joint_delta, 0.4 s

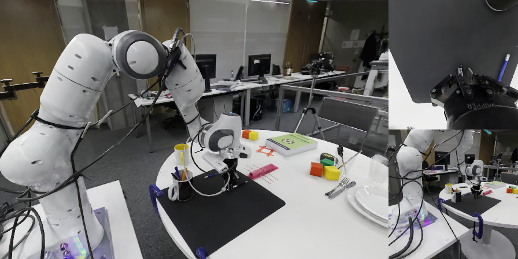R joints -11 35 10 -118 -11 153 7, 586 0 15, 0 1 -100, 0 100 1, 24. Camera 129 -579 578, 42 83 -36, 88 -47 -3

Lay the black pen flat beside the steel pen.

R488455514496517456487506
